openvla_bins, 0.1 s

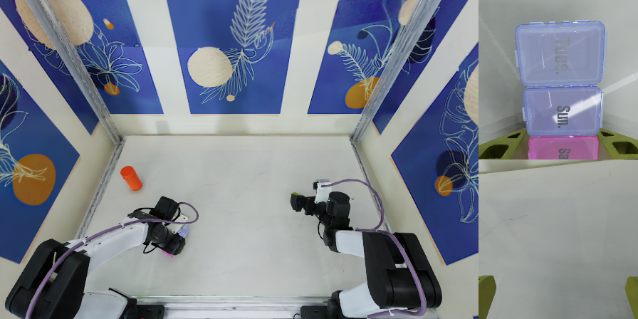R 252 129 887, -24 -41 88, 97 -4 25, 93. L -234 300 844, 8 51 85, 89 35 -30, 39. Camera 860, -1 -63 -78

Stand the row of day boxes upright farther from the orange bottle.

128 128 128 128 128 128 255 128 125 125 129 127 127 93
